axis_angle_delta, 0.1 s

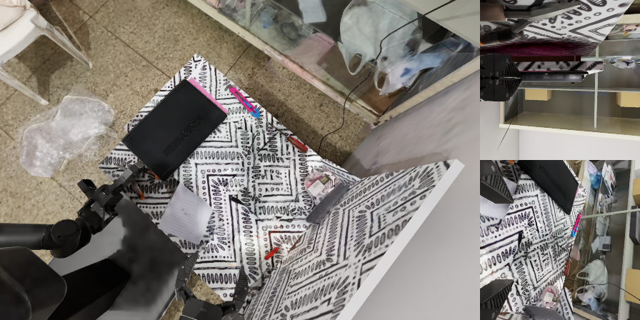R 260 -342 214, 76 22 -61, 28 -96 -1, 108. L 308 58 14, 98 -18 0, -1 -1 100, 0. Camera 388 -315 861, 15 11 -98, 55 -83 0

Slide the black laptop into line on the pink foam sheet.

left position: 1.3 -0.1 0.0; rotation: -0.83 0.51 0.22 0.3
